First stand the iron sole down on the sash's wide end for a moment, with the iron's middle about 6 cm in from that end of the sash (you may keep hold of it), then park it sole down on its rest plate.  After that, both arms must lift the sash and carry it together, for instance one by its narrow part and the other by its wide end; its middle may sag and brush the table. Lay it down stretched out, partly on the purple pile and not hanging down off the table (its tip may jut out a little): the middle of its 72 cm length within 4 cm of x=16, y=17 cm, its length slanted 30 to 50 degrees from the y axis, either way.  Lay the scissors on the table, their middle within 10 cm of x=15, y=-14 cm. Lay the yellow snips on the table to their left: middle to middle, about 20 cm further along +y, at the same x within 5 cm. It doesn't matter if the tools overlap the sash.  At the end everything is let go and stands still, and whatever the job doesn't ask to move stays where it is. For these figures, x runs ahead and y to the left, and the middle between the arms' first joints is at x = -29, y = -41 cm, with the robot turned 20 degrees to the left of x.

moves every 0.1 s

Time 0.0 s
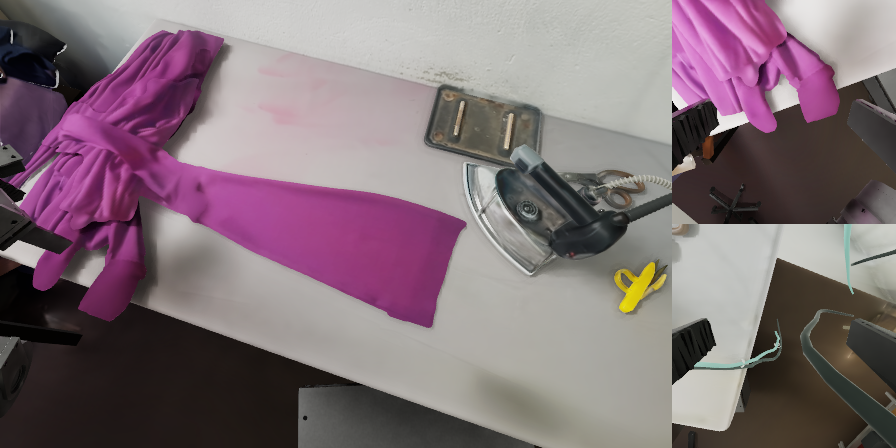C567 R676605307500600501600500500096e703590264 L406601299500600503576502436096e387590255

R492496501502499500500
R484492501504497501500
R471486502508495501488
R461480503511493501488e485496515
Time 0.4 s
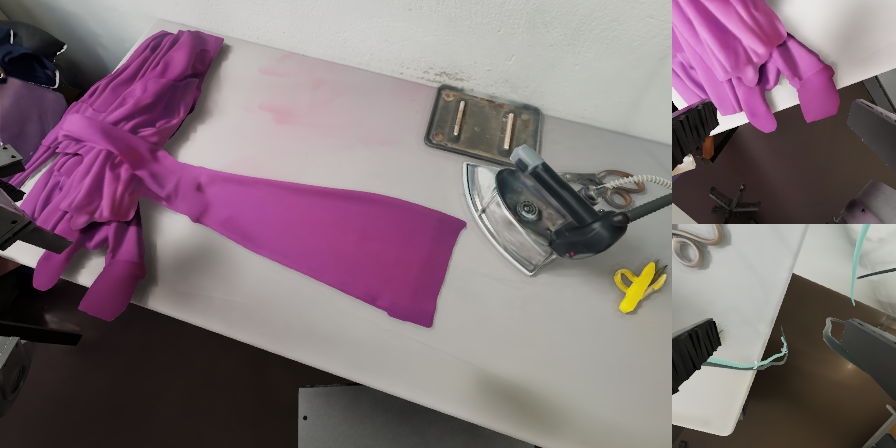C567 R666600307498599510600501506087e698590267 L406601299500600503576502436096e387590255

R452476504512491502485e481493520
R447473505514491502488
R469484503508495502485
R493496500502499501487
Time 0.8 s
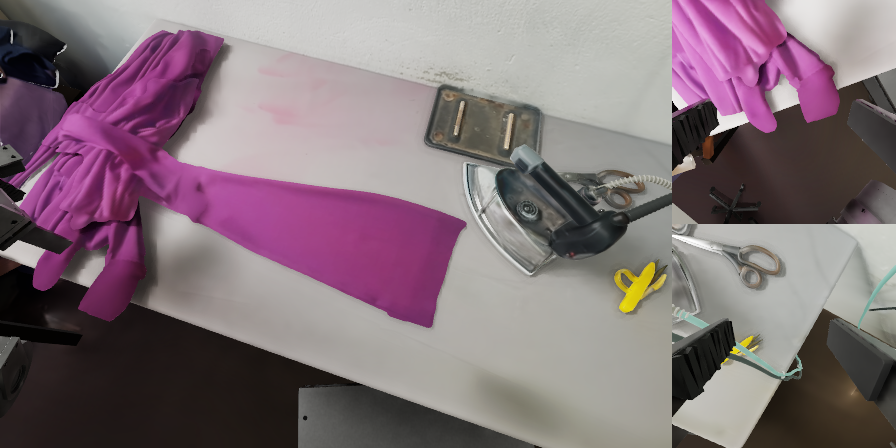C567 R650592308493597524599503516065e689588273 L406601299500600503576502436096e387590255

hold
hold
hold
hold
R493499506501498500483
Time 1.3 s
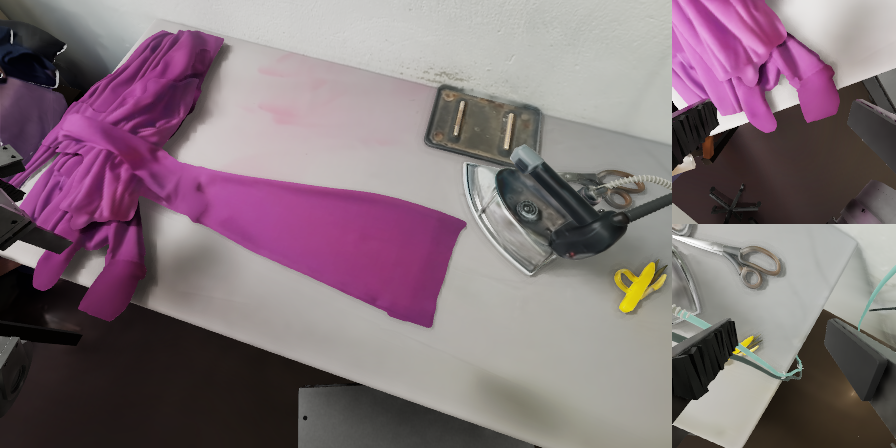C567 R650592309493597525599503517057e689588273 L406601299500600503576502436096e387590255

R486499511502497500483
R473498518504494500495
R462497524505492500500e488491514
R451498520505490500500e481491516
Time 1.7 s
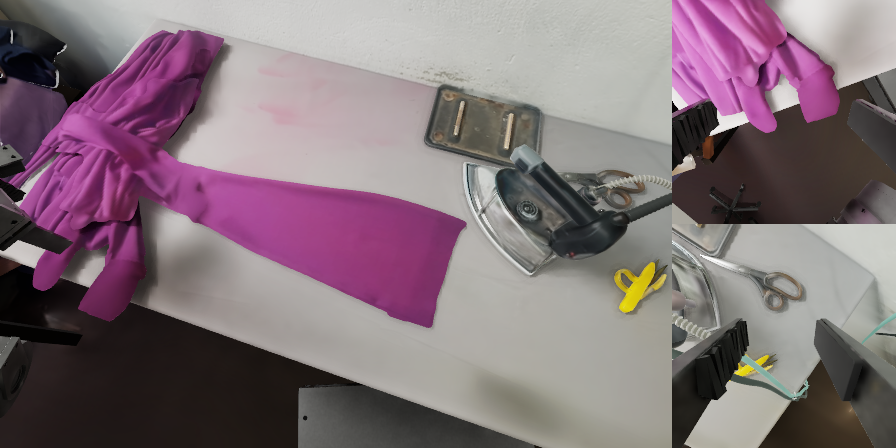C567 R636592317490595530596502527048e683586277 L406601299500600503576502436096e387590255

R443499517505489500500
R439501507503489500500
R437502499502489500500
R438503491501489500500
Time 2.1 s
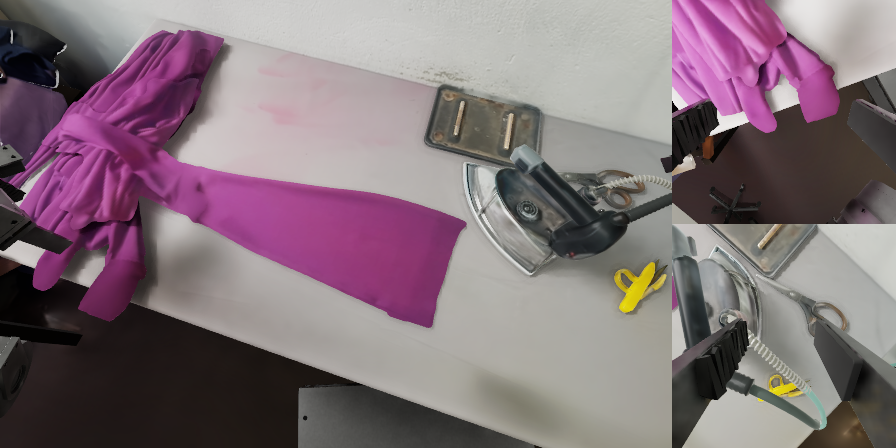C567 R609592318484593532591501542048e667585281 L406601299500600503576502436096e387590255

R439504485499489499500
R447504484499491499500
R455503484500493500500
R469502489499495500500
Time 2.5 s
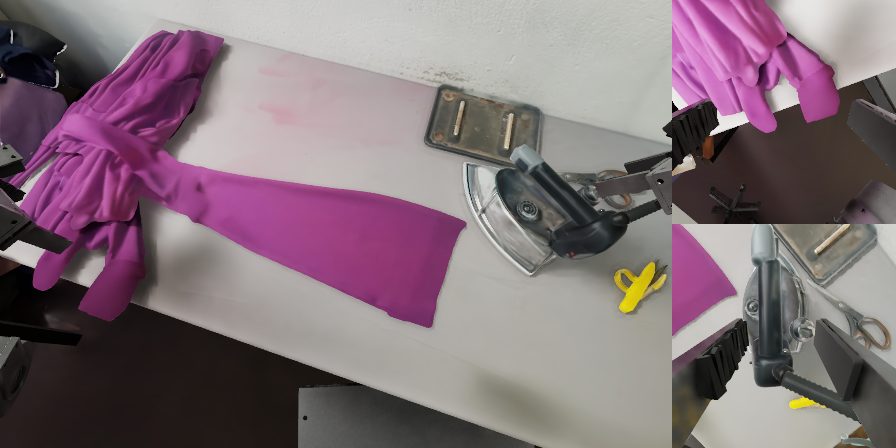C567 R588594311482594529585500553048e652584280 L406601299500600503576502436096e387590255

R480502493499497500500
R490501497e488503495
R498500499e494503496
hold
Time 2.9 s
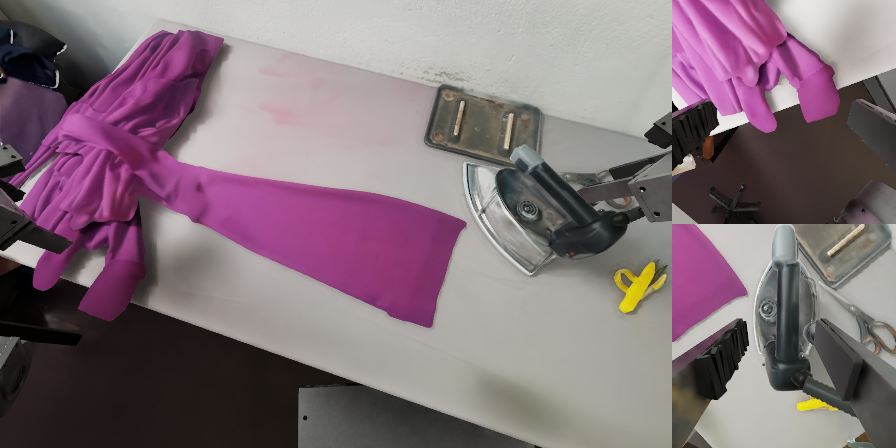C567 R584594310481594528584501554048e648584278 L406601299500600503576502436096e387590255

hold
hold
R498507505
R496513510
R496522512500501499500
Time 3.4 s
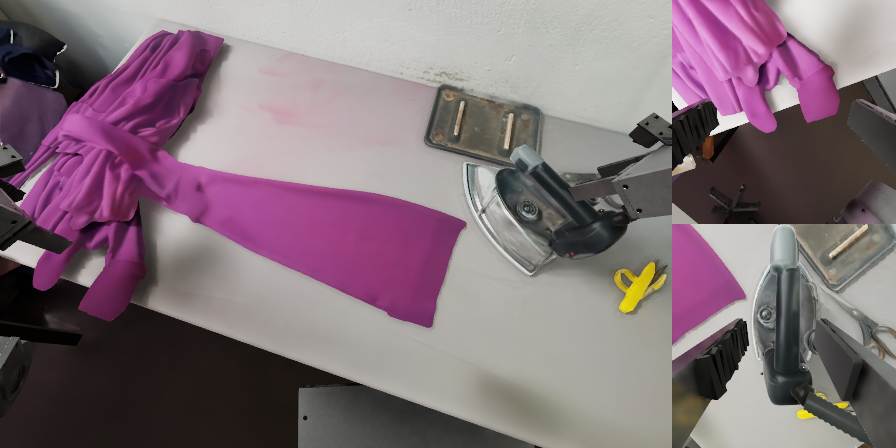C567 R583598313481594528584501554048e649586277 L406601299500600503576502436096e387590255

R495529513500502499500
R498530507500501500494
R501529501500500500494
R502522498500500500493
